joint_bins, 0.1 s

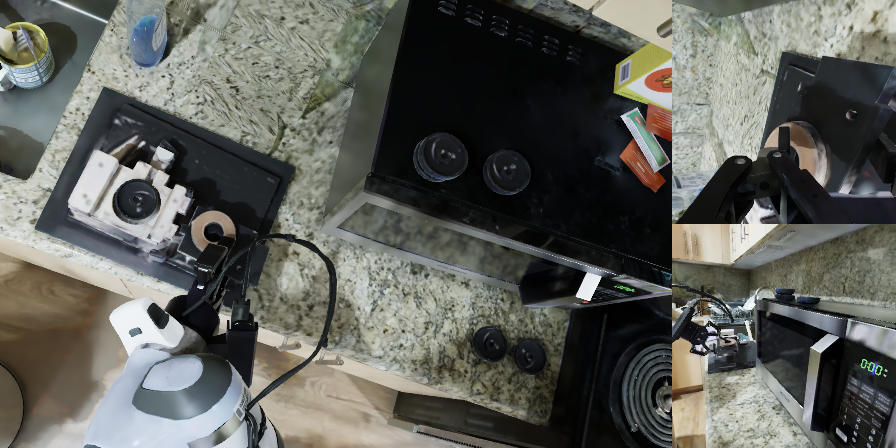R joints 27 12 -3 -131 -99 138 32, 603 142 88, 75 -40 -53, -58 -1 -81, 57. Camera 452 208 1006, 21 -25 -95, -5 -97 24

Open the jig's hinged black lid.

129 127 130 125 129 126 132 167
